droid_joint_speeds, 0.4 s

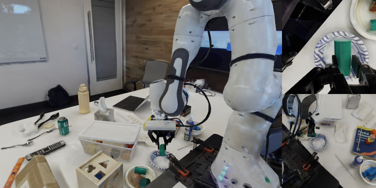R joints -8 20 7 -159 -23 168 74, 313 24 136, -17 -2 -99, 79 59 -15, 29. Camera -93 563 667, 69 -64 -35, -67 -74 4

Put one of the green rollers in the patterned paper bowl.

[0.09, 0.49, -0.23, 0.26, -0.06, 0.23, 0.01, 1.00]
